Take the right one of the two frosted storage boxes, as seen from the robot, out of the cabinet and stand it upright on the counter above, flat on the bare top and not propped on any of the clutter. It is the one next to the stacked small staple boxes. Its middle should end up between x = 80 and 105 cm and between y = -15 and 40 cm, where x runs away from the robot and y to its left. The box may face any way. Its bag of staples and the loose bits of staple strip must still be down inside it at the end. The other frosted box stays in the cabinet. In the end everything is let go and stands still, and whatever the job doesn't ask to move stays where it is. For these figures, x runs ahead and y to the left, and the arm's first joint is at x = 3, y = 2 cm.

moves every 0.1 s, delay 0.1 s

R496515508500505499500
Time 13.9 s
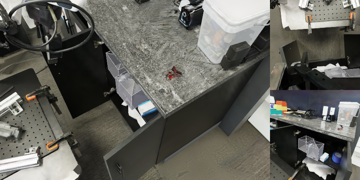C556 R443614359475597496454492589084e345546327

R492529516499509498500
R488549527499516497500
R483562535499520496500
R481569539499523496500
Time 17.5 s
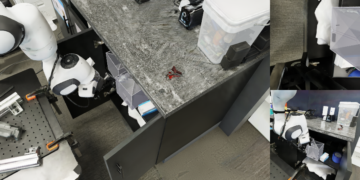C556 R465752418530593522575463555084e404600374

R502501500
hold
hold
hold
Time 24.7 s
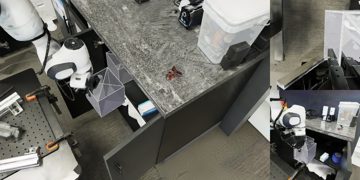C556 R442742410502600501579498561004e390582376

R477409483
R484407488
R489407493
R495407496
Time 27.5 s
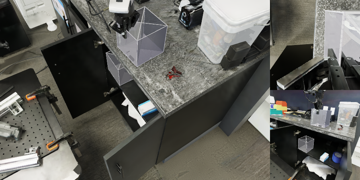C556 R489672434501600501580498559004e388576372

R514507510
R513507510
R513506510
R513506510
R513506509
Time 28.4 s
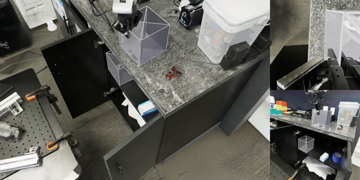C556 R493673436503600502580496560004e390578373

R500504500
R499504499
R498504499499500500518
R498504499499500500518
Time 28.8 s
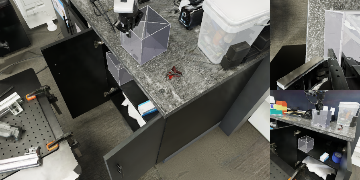C556 R493673437503600503580496561004e391579374

R498504499499500500518
R498502499499500500515
R499498499500500499505
R500495499
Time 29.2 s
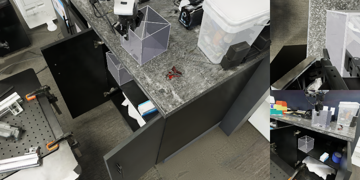C556 R493675437502600502579497561022e391580374

R499494499
R498495498
R497495498
R497496498
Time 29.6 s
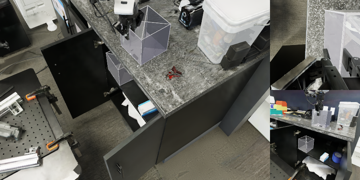C556 R494675437503600502579496561022e391580374

R497497498
R497499497
R497488497499500501512
R497475496499500501512
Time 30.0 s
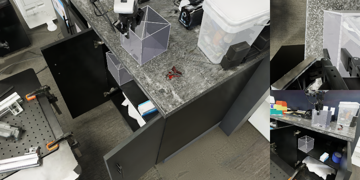C556 R494673437504600503579495561024e390579373

R496460496499500501520
R496448495499500501511
R496448495498500500514
R496453494498500500506
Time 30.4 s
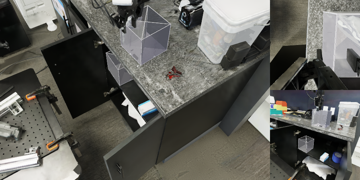C556 R492661437503600504579495561044e389576371

R498471495
R500487496497501500500
R501498497496501500500
R502503497496501500500
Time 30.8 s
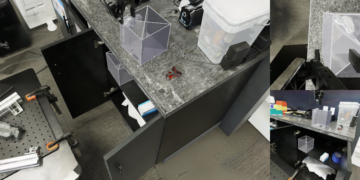C556 R491653436503600505579495561048e387572369

R503503498497501500500
R504503498497501500500
R504502498
R504502500
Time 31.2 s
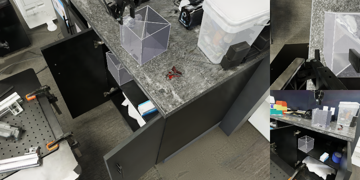C556 R491653435503600503579496561048e387573370

R504501501
R503501502
R502500501
hold
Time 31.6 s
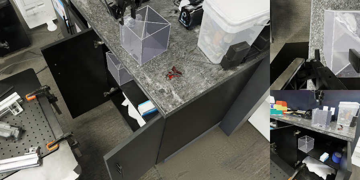C556 R492653436503600502579496561048e388574370

hold
hold
hold
hold
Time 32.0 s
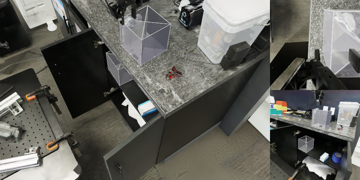C556 R492653436503600502579496561048e388574371

hold
hold
hold
hold
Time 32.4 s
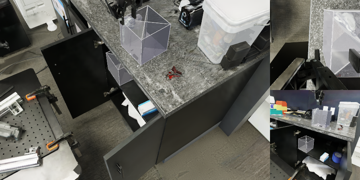C556 R492653436503600502579496561048e388574371

hold
hold
hold
hold
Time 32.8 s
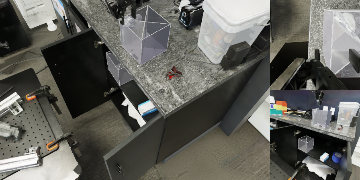C556 R492653436503600502579496561048e388574371

hold
hold
hold
hold
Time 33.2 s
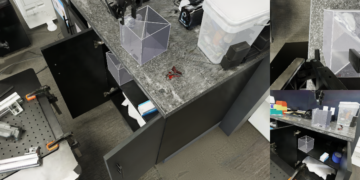C556 R492653436503600502579496561048e388574371

done
